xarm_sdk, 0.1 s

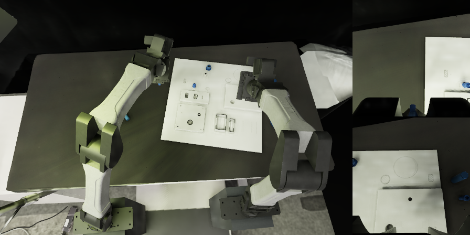R 386 -307 71, 57 -14 -81, -24 -97 0, 53. L 465 24 112, 55 -7 -83, -18 -98 -4, 7. Camera -20 -8 877, 40 -2 -92, -9 -100 -1
right.set_servo_cartesian([385.8, -306.8, 70.9, -179.9, -35.7, -13.8])
right.set_gripper_position(605)
left.set_servo_cartesian([465.2, 23.8, 111.9, -177.4, -33.7, -11.9])
left.set_gripper_position(82)

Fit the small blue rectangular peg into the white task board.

right.set_servo_cartesian([361.1, -336.0, 87.0, -180.3, -40.0, -18.6])
right.set_gripper_position(606)
left.set_servo_cartesian([451.5, -15.9, 105.4, -175.7, -31.4, -12.9])
left.set_gripper_position(0)
